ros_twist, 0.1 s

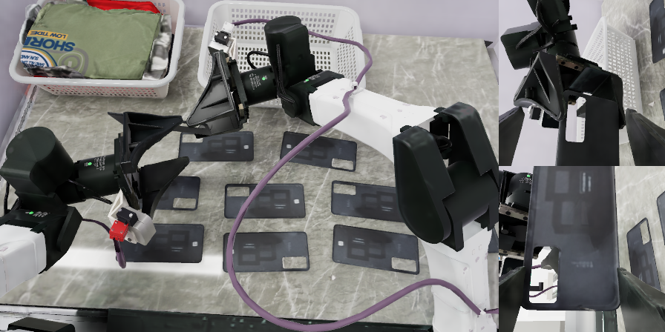R 356 96 185, -25 96 -10, 31 -2 -95, 76. L 292 119 215, 23 -97 -4, -25 -2 -97, 86. Camera 9 12 702, 46 0 -89, 1 -100 0

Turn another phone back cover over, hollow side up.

right_twist: {linear: {x: 0.003, y: -0.016, z: -0.061}, angular: {x: 0.04, y: -1.02, z: -0.04}}
right_gripper: {position: 0.063}
left_twist: {linear: {x: 0.025, y: 0.006, z: -0.060}, angular: {x: 0.13, y: 0.76, z: 0.21}}
left_gripper: {position: 0.086}
